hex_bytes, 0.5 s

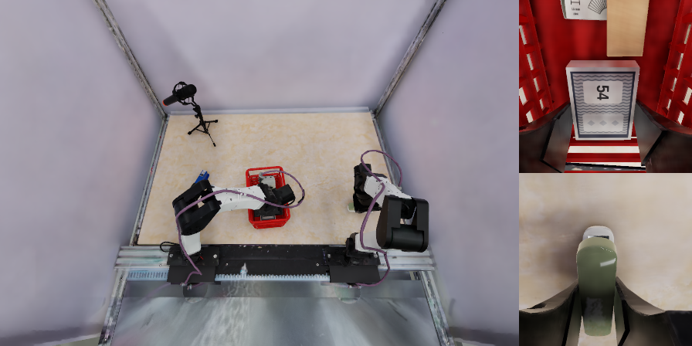R 402 951 353, 47 88 -5, -9 -1 -100, 30. L 4 949 341, -4 92 39, 100 1 8, 63. Camera 973, -3 87 49, 100 3 0

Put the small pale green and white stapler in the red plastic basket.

8E281A5FE83081D798FFF7F98008047F97FB8021D7
